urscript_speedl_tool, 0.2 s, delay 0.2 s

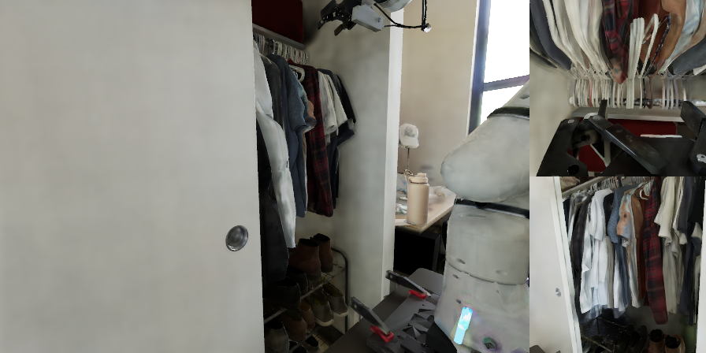R 257 -456 898, -50 21 84, -86 -2 -51, 85. Camera 403, 0 12 99, 100 3 0

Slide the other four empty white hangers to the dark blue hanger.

speedl(in_tool([0.000, 0.000, 0.003, -0.01, 0.00, -0.01]), a=5)
rq_move(2)
